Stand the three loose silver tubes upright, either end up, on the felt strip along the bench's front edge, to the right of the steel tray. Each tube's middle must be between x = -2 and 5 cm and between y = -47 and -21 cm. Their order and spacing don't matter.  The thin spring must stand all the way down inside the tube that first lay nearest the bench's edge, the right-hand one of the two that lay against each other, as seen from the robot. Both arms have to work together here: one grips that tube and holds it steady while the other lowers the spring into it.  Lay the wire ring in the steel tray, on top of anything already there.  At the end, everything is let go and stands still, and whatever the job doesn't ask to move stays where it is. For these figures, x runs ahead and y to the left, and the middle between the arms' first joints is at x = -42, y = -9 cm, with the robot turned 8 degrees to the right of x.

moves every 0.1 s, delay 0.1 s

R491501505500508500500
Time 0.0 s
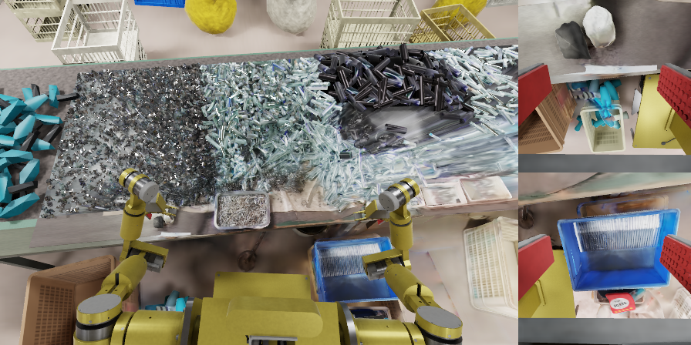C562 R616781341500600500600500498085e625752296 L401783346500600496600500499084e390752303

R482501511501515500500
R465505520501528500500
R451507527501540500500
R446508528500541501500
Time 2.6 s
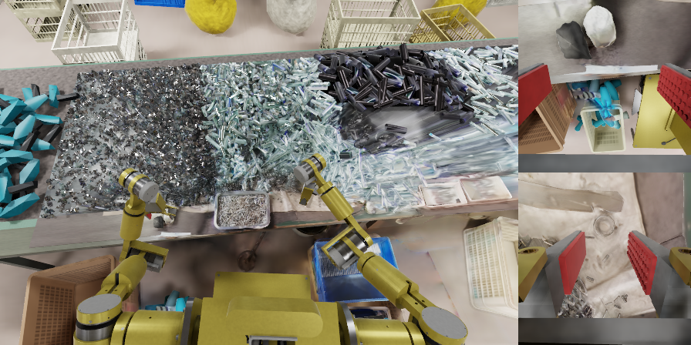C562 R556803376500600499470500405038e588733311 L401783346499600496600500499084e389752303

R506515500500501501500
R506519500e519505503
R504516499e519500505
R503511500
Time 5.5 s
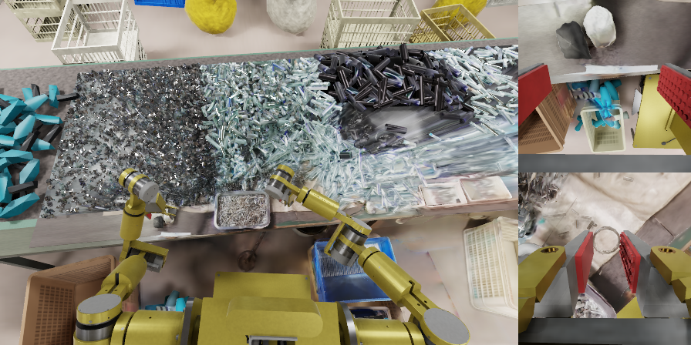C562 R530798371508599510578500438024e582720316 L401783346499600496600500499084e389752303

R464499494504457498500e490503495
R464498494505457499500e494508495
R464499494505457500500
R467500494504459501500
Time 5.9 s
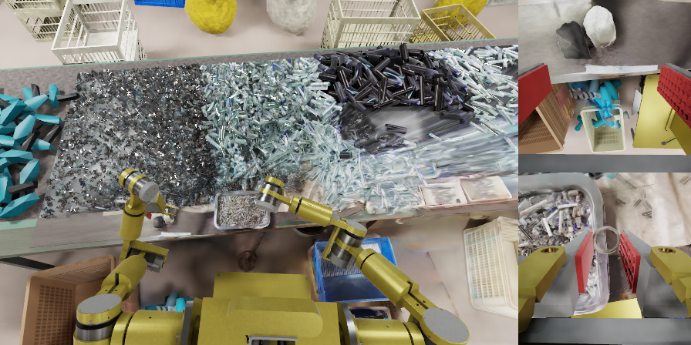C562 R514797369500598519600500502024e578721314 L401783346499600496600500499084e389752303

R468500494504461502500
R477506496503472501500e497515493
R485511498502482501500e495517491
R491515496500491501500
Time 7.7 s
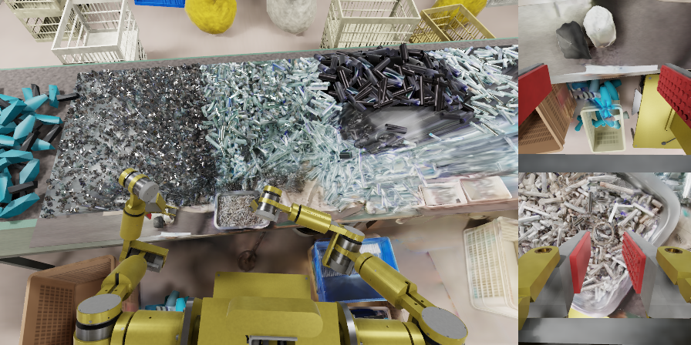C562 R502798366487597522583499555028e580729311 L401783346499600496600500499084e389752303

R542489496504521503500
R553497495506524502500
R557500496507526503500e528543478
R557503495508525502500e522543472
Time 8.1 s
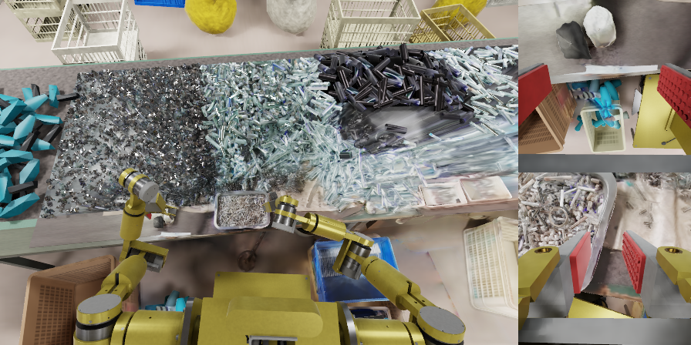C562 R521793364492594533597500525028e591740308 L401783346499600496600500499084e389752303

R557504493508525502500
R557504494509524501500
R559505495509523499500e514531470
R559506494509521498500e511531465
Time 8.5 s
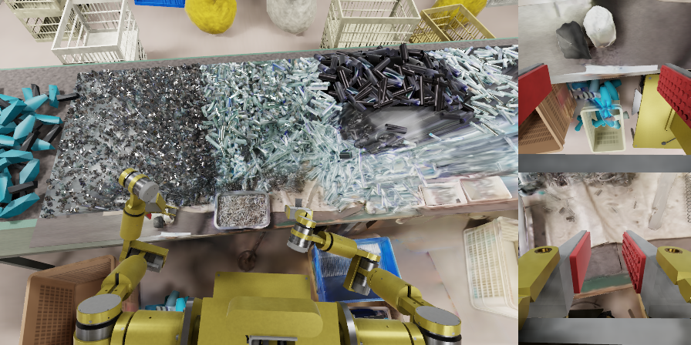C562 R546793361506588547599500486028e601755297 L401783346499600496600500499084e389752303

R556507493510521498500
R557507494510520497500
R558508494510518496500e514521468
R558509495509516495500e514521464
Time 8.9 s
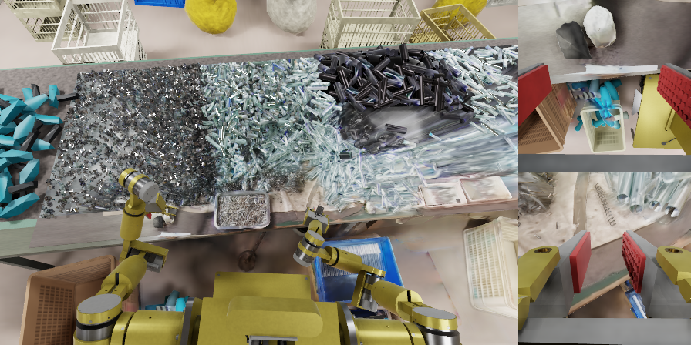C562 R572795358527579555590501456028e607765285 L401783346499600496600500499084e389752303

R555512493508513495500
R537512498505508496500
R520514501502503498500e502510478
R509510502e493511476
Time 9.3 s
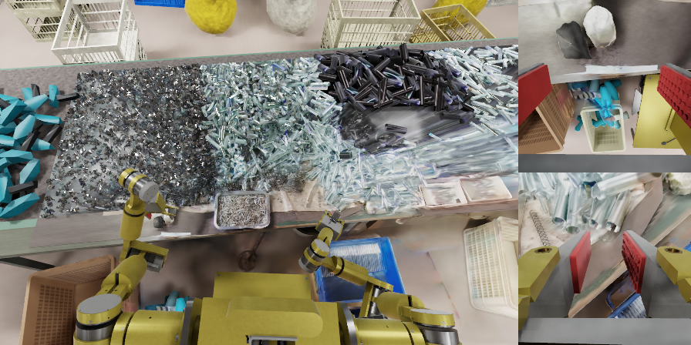C562 R591800357540571558582500443028e614771274 L401783346499600496600500499084e389752303

R504509498
R501504500
Re495502496
Re494501497
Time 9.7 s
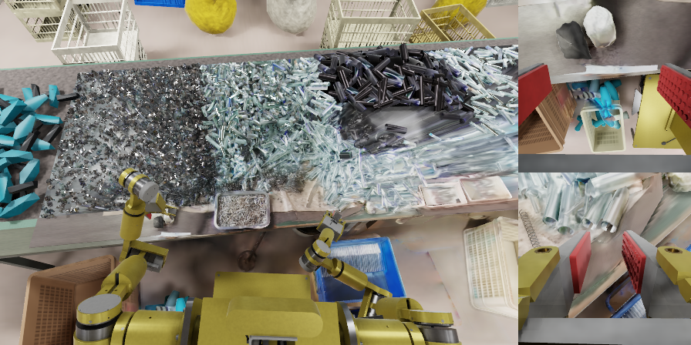C562 R593802357541571558581501442028e612773268 L401783346499600496600500499084e389752303

hold
hold
hold
R503500503501504501500
R506501506501507502500
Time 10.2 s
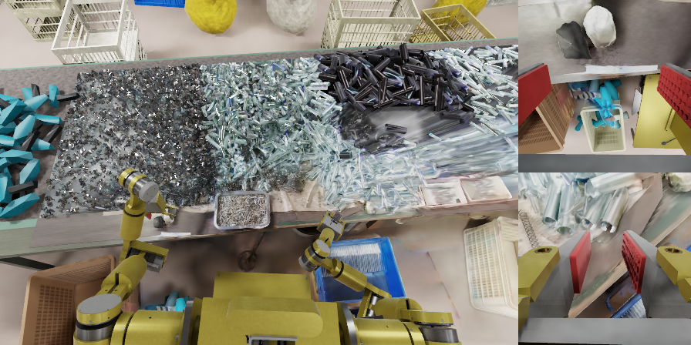C562 R593803357541571557581501441028e611773267 L401783346499600496600500499084e389752303

R514502512503513505500e482501497
R520502518506520507500e479499499
R520504517506519506500
R519506517506517505500
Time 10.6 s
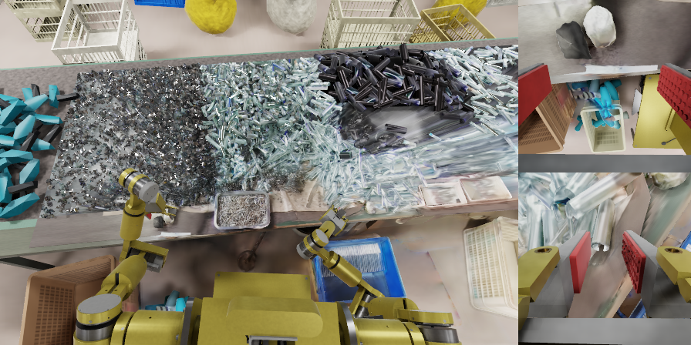C562 R600804362548571552565511425028e605773268 L401783346499600496600500499084e389752303

R512507510504510503500
R506509504
R502509501e511499504
R501508500e511499505
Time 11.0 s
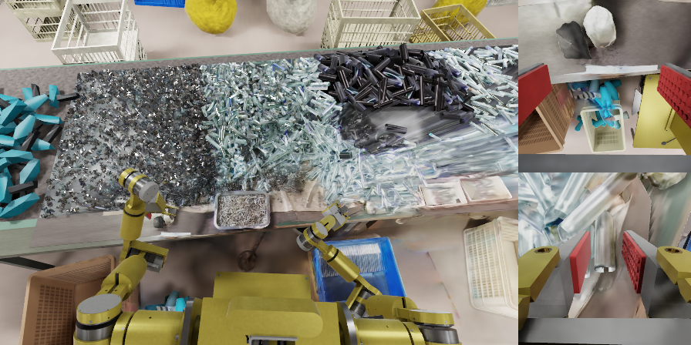C562 R604807366552570549555517418028e603772269 L401783346499600496600500499084e389752303

R502505499500498499500
R504503495500496499500
R506502493500494499500
R507501493501493499500
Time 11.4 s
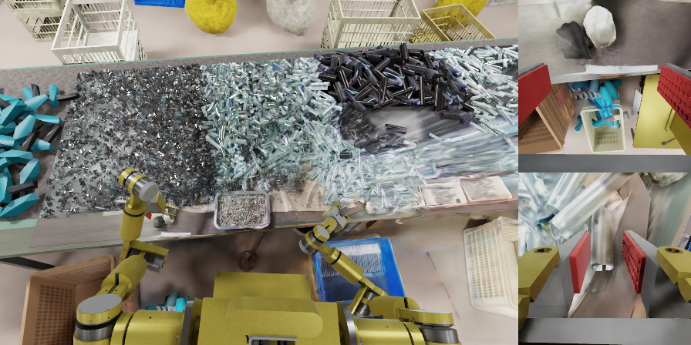C562 R605808365551569552558517420028e608773269 L401783346499600496600500499084e389752303

R502501498496493496500
R497501503490492492500
R496502504491496493500
R498506502493499495500e485496510
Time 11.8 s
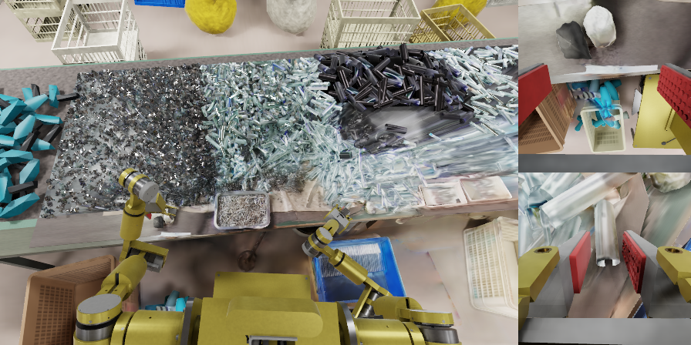C562 R606810365550570551567505426028e612773269 L401783346499600496600500499084e389752303

R499504500497500497486e490499502
R499501500500501500486
R500500500500500500491
R500500500500500500495
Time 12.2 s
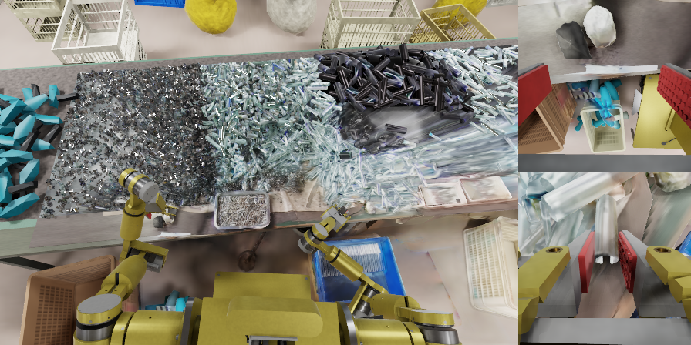C562 R605811365552571548568500426021e608772271 L401783346499600496600500499084e389752303

R500500500500500500495
R500500500500500500495
R497499497500500500505
R493498493
R489489490
R487480488
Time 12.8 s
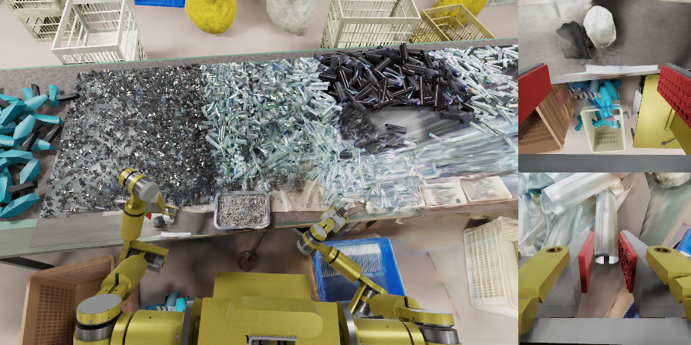C562 R603810363553571547567499426021e607772271 L401783346499600496600500499084e389752303

R481475494506505507500
R474473500513511514500
R466479502519517523500
R458485505524522531500
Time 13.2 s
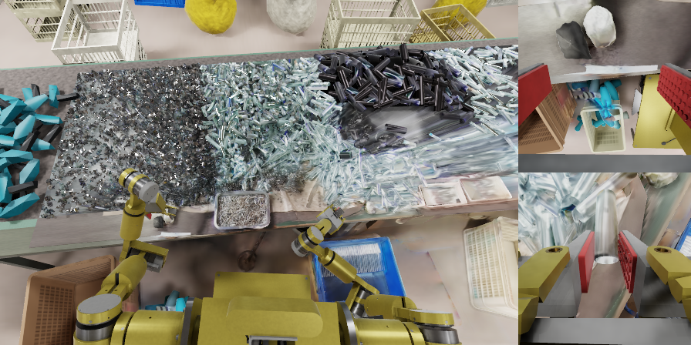C562 R594799361548571552556520420021e599772270 L401783346499600496600500499084e389752303

R457489502522523533500
R458491500519523534500e481501484
R458493498517523536500e486501487
R459493498516523536500
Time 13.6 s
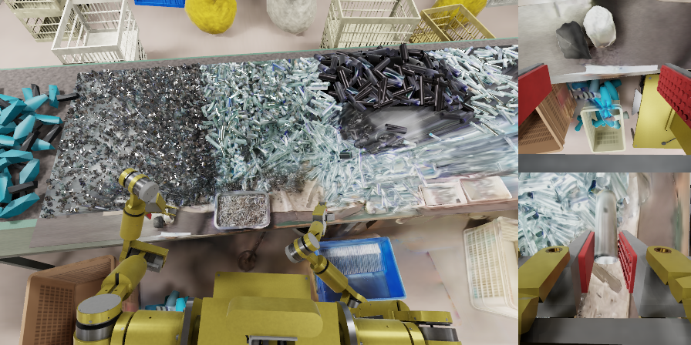C562 R575794363533571562502565424021e588773262 L401783346499600496600500499084e389752303

R459496495512523538500
R458498494510522539500e488500481
R459500491507523539500e493500485
R460500490505523539500
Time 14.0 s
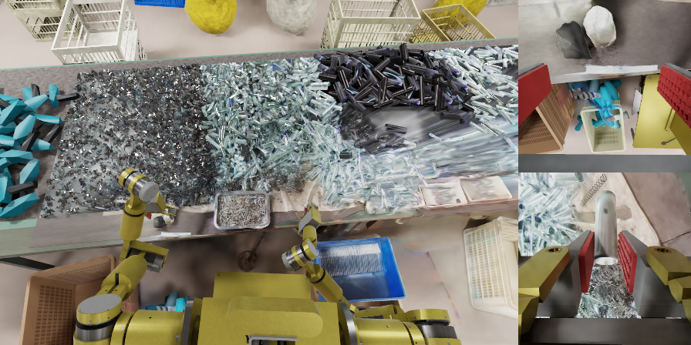C562 R557792362515571569438561450021e580773253 L401783346499600496600500499084e389752303

R460502488502523539500
R460504485499523540500e502502488
R470509489499517530500e506503490
R480516492498512520500
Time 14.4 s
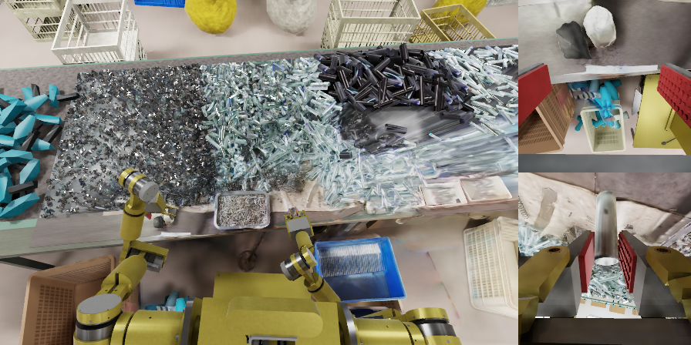C562 R540793358497571570402513482021e578773246 L401783346499600496600500499084e389752303

R490516495498506510500
R498515498e520506509
R501509500e524507516
R502503501
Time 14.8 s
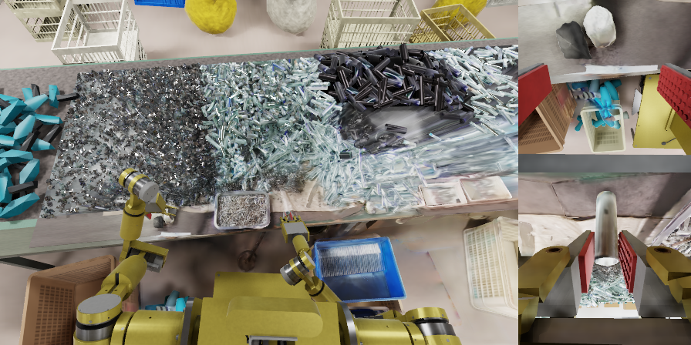C562 R536799356492572569400499490021e582775244 L401783346499600496600500499084e389752303

hold
Re504501503
Re504501503
hold
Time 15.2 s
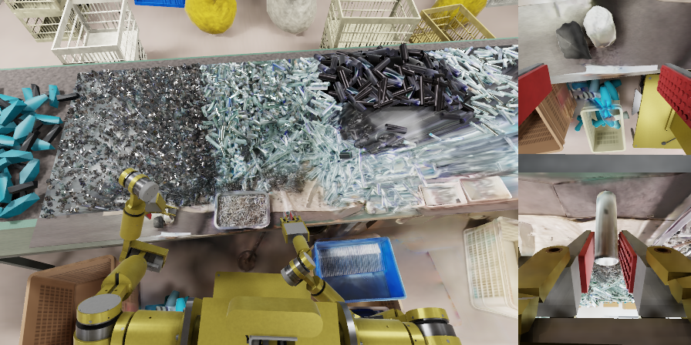C562 R536800356492571570401499490021e585775246 L401783346499600496600500499084e389752303

hold
hold
R500500500500500500516 L508500502502502500500
R500500500500500500516 L516501504503504500500
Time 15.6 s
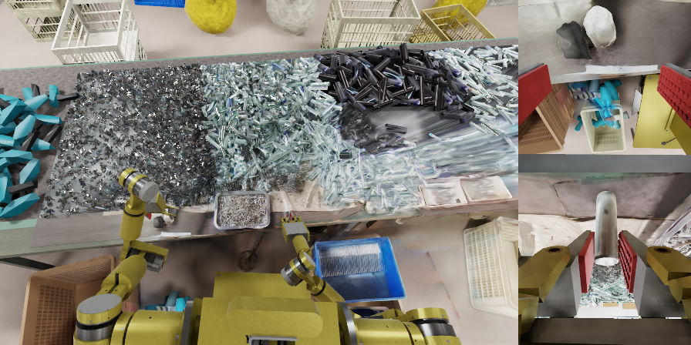C562 R536800356492571570401499490022e585775246 L401783346499600497600501498084e390753303

R500495499500500500514 L532503507506509500500
R500489498e505500511 L546503510509513499500
R502482496500497497500e504499518 L553504511510515498500
R504476496500495494500 L554504512510515498500e509505498
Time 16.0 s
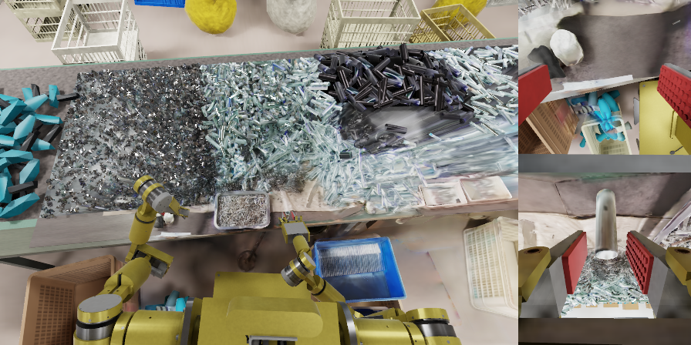C562 R536797355493572569401501489035e586775250 L417784349501600508599500483084e395755302

R509482502497486485500 L554504510510515498500e507504498
R515490508494476476500 L553504510510515498500
R518492511494472474500 L553504509510515497500
R518493513494469474500 L552504508510514496500
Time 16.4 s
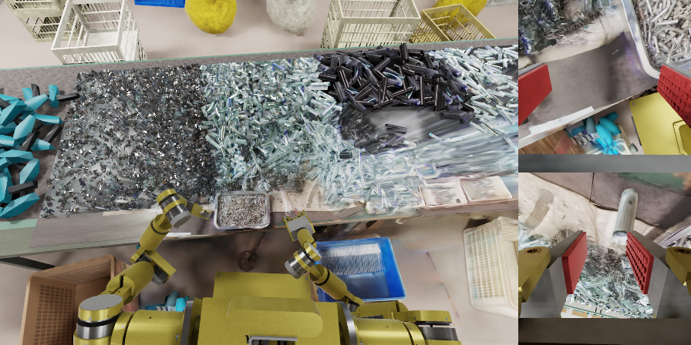C562 R540791355495579562411525461035e587772264 L440786354509597522592501461084e400758299

R520496513493468475500e522481553 L553504506510514494460
R520497513492467476500e524478550 L553504504510514494460
R522498512492465478500 L552505501509513493468e531516471
R521499511492465479500 L550504501509514492488e518513473
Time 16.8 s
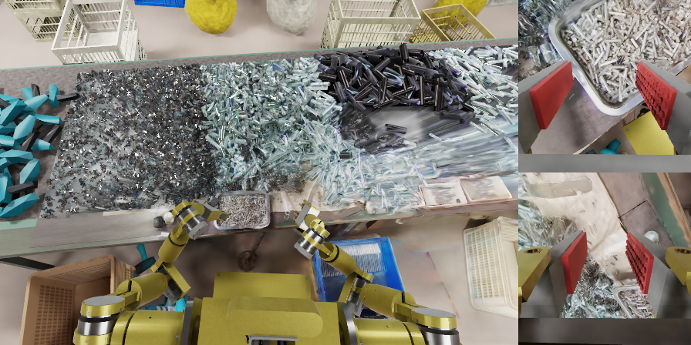C562 R549790359497588548457542420035e596764284 L463787357523591534582501442046e416766289

R521501509491464481488 L549504500509513492505
R521502508490463483488 L549504499509513491500e491511481
R521504508491463484491 L547504498509513491500
R522504509491462486500e520477521 L544505497509513491500
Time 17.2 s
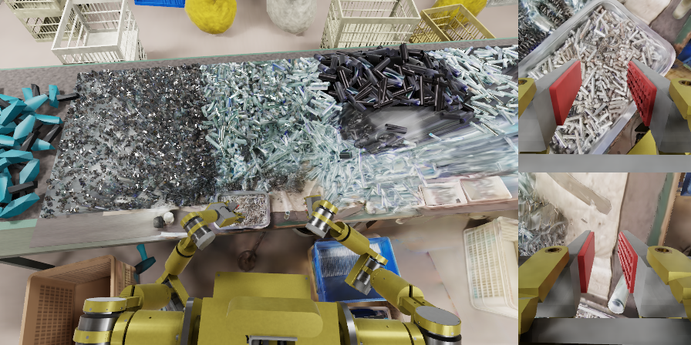C562 R557792362499595533522532408021e607753299 L486788357543581540568500426040e419771279

R522505507490461488500e519478518 L545505496508513490500e475506490
R522507506490462490500 L544505496507513490500e472504496
R523508506490462492500 L543505497507513490500
R523510506489461493500 L544504497507513489500
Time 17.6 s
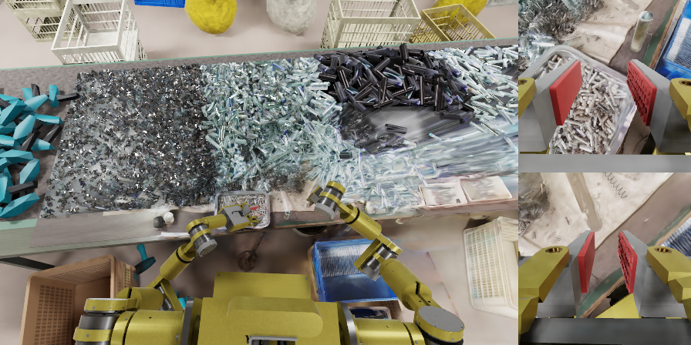C562 R566795364500599517576511436021e617743307 L507788355564567538551500414040e410773275

R522511505490462495500 L541506497505511490500
R521511504490463498500e509483508 L537507499504510491500e490497507
R514512504494477499500e502493504 L524508500502506495500e491497509
R506513506498491500500 L511510502
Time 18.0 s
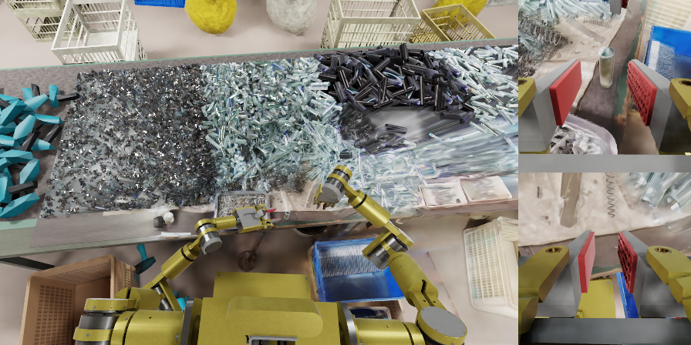C562 R575801366500600502599500487021e623735311 L524791353578554531537500407040e407773274

R502510504499496500500 L507506502
R501506502 L504503501
R500503500 L501501501
Le495499503
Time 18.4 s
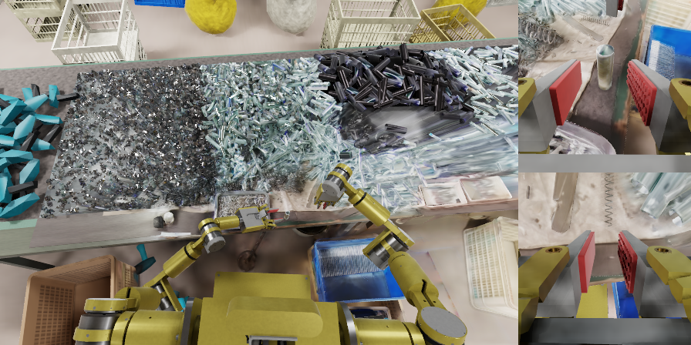C562 R576804367500600500600500492021e623735311 L526794354579554530536500407040e407773275

Le495499503
hold
hold
hold
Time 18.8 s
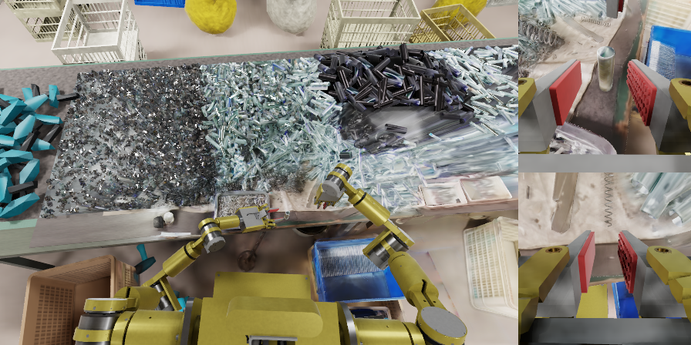C562 R576804367500600500600500492021e623735311 L526793354579553530536500407040e407773276

R501502503 L502504501
R501505505 L504507502
R501510509 L508513502
R502514512499500499500 L512518503
R502513508 L513517504
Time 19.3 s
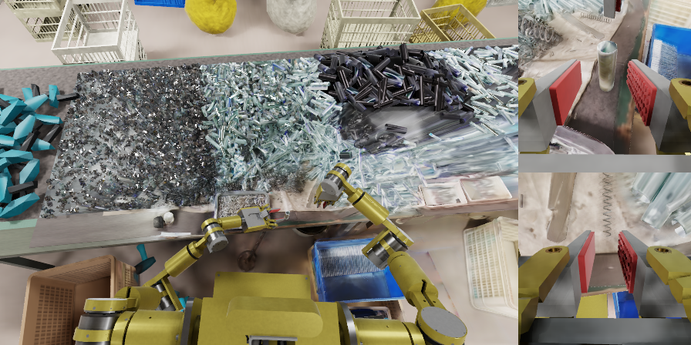C562 R577808370500600500600500492021e622734312 L529797355579553531536500407040e408773276

R500512503 L513514505e503497507
R500509501 L511510505e502497508
R500507500 L510507505
R500504500 L507505503
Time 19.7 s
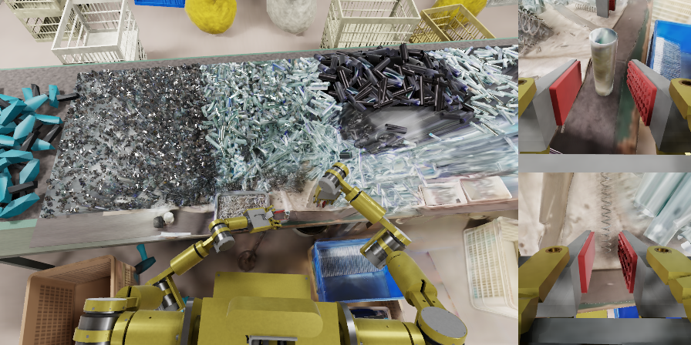C562 R577812372501600499600499492021e621734312 L534804356579554530536500407040e411772278

R500502499 L505503502
R500501500500500500488 L502502501500500500474
R500500500500500500488 L500500500500500500474
R500500500500500500492 L500500500500500500483e494499504
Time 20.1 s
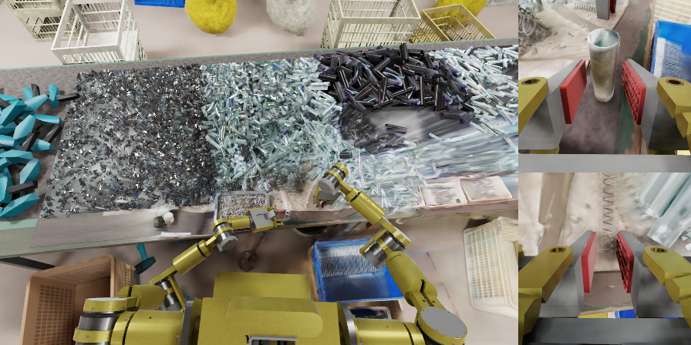C562 R577813372500600499600500492013e620735312 L536805357579554530536499407026e412772278

L500500500500500500495e494499504
L499500500501500500495
L500500500500500500495
L500500500500500500505
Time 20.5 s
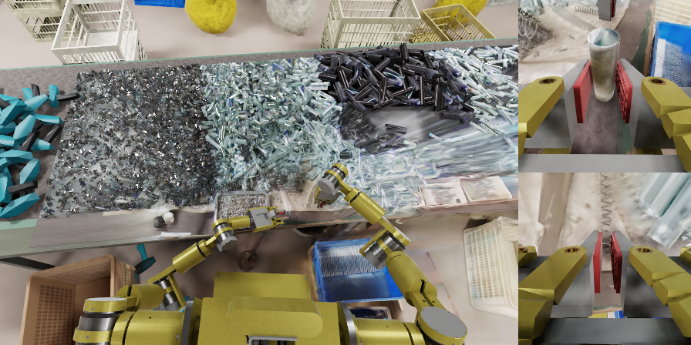C562 R577813372501600499600499492007e620735312 L536804357579553530536500407020e412771279

hold
hold
hold
hold
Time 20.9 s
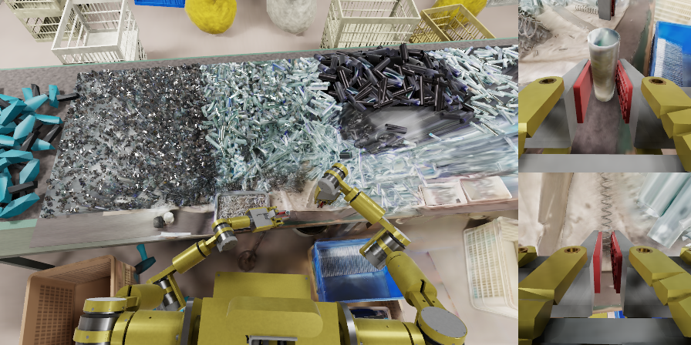C562 R577813372501600499600499492007e620735312 L536804357579553531536500407020e411771279

hold
hold
hold
hold
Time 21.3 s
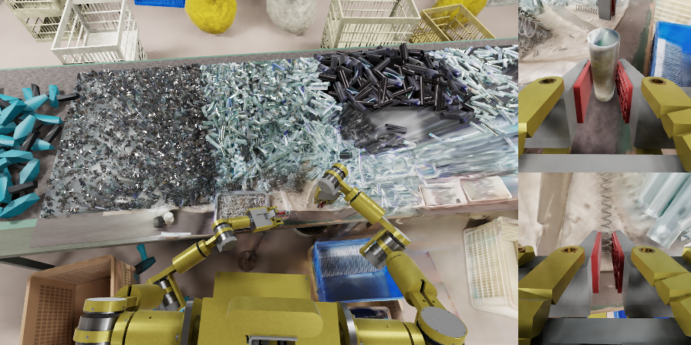C562 R577813372501600499600499492009e620735312 L536804357579553531536500407020e411771279

hold
R500495500
R500489500
R496478499503501501500
R492468499507503501500
R480465497515508510500
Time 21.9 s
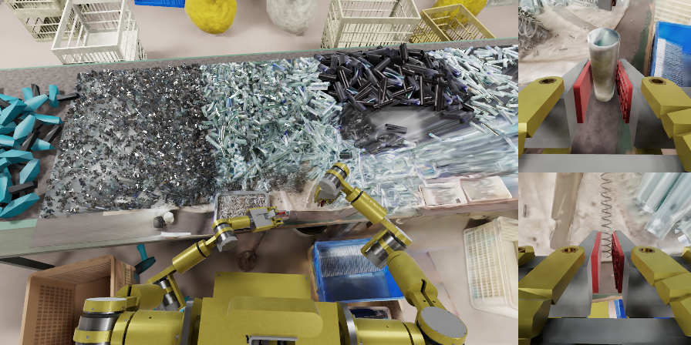C562 R575806371500600503600500490009e622736311 L536804357579553531536500407020e411771279

R469465494521512520500
R471470489513515528500e527546457
R472474487505517535500e518547449
R477480489497519536500
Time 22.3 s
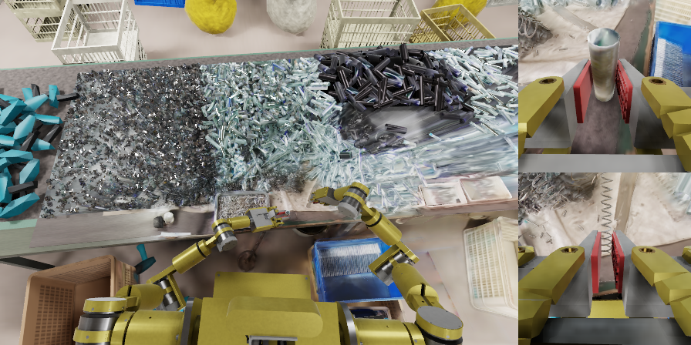C562 R563791369471591528589536474009e631749298 L536804357579553531536500407020e411771279

R480483488491518536500
R482486490486518535500
R483487490482516534500
R484488491479515533500
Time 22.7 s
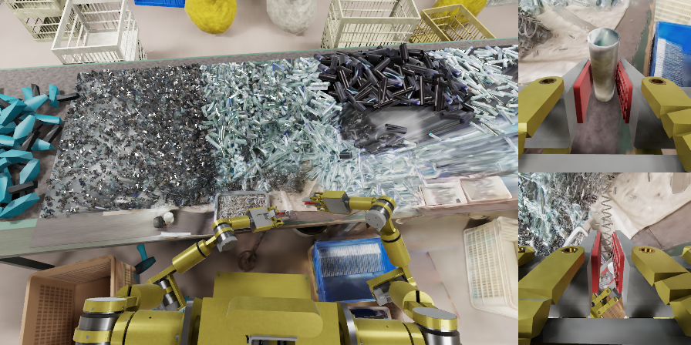C562 R553782365434568531547570446009e631763279 L536804357579553531536500407020e411771279

R484488491477514532500e472520470
R485489490475512531500e469517474
R483489490473511532500
R485490491472509531500
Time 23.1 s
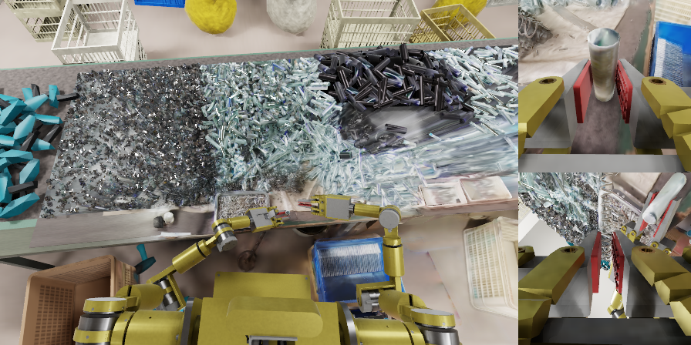C562 R545777361412539528499557418009e621771267 L536804357579553531536500407020e411771279

R486491490472507530500
R487493491473505527500
R486495491474503525500
R489500495484501516500
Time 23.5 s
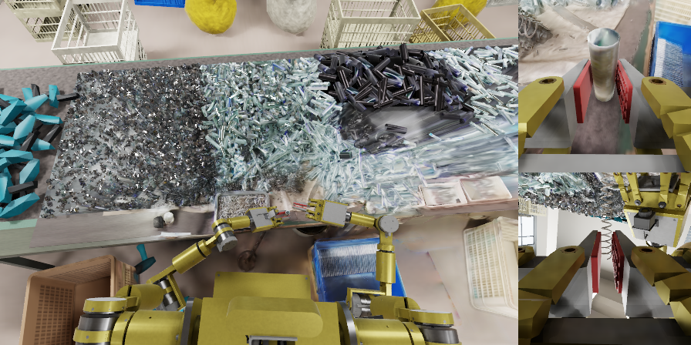C562 R539773357404508527474512404009e612774260 L536804357579553531536500407020e411771279

R492506499494500506500
R495505500
R497504500e509500499
R499502500e511500500
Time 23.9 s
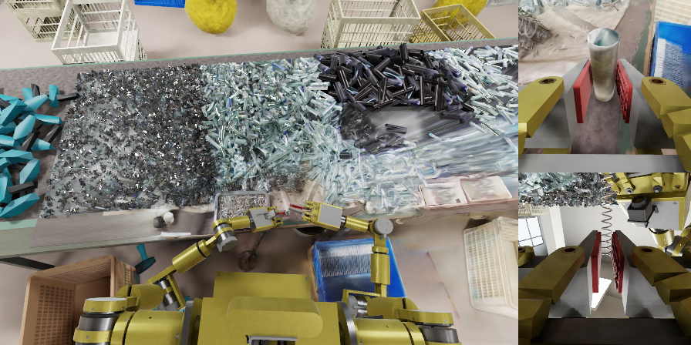C562 R536774357404500527473499404009e608774258 L536804357579553531536500407020e411771279

R500502499
hold
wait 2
R500501500
R500503501
